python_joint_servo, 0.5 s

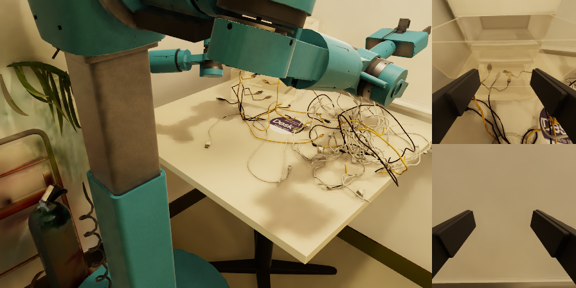R joints 160 -94 -82 1 4 -30 -19, 897 -254 318, 99 -4 15, -6 -99 11, 71. L joints -106 -103 152 -81 52 84 -75, 622 147 178, 86 21 -46, 24 -97 -1, 65. Camera -332 -653 616, 59 61 -53, 72 -69 0
right.servo_j([2.792, -1.644, -1.433, 0.013, 0.073, -0.528, -0.332])
right.gripper.move(0.071)
left.servo_j([-1.855, -1.801, 2.648, -1.406, 0.915, 1.462, -1.311])
left.gripper.move(0.065)

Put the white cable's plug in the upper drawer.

right.gripper.move(0.072)
left.servo_j([-1.857, -1.822, 2.633, -1.457, 0.919, 1.495, -1.247])
left.gripper.move(0.032)
